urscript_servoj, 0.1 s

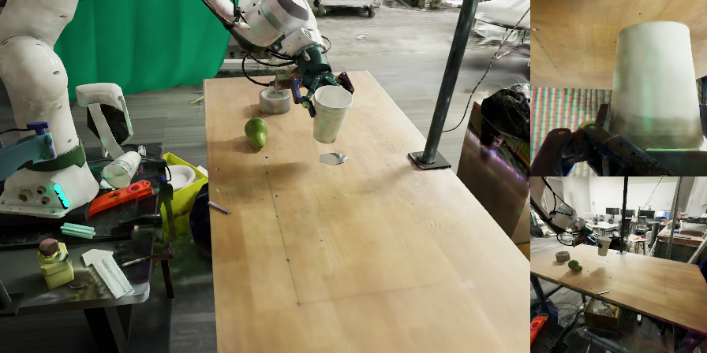R joints 33 31 -14 -102 -56 107 128, 639 16 138, 17 -85 -50, 98 19 0, 79. Camera 403 -874 612, 7 81 -59, 100 -9 0
servoj([0.5730, 0.5396, -0.2469, -1.7782, -0.9733, 1.8629, 2.2424])
rq_move(18)

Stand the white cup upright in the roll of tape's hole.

servoj([0.5726, 0.5539, -0.2476, -1.7586, -0.9685, 1.8545, 2.2360])
